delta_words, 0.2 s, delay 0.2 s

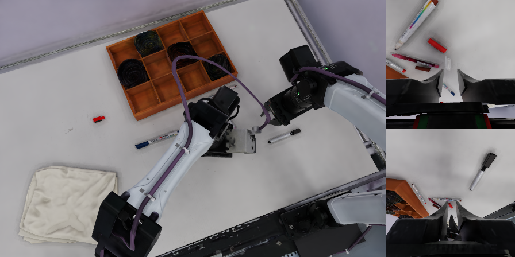R 214 680 228, -4 99 10, 48 10 -87, 21. L 30 716 153, 19 98 -4, -9 -2 -100, 36. Camera 755, 0 96 27, 100 0 0

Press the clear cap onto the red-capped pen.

R left 47 up 8 away 34 tipaway 5 ccw 13 tipright 3 open 1 L left 2 down 18 away 3 tipaway 0 close 1
